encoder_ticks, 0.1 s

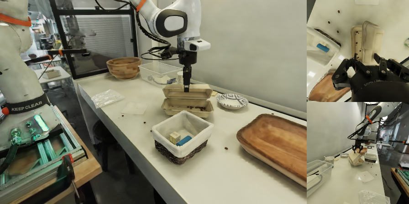R joints -27 26 -2 -111 1 139 25, 555 -305 141, 3 -1 -100, 82 57 2, 70. Camera 19 -688 405, 58 68 -46, 74 -67 -5
1738,2347,2028,790,2063,3632,2332,70

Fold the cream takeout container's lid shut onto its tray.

1720,2377,2025,771,2062,3661,2296,70
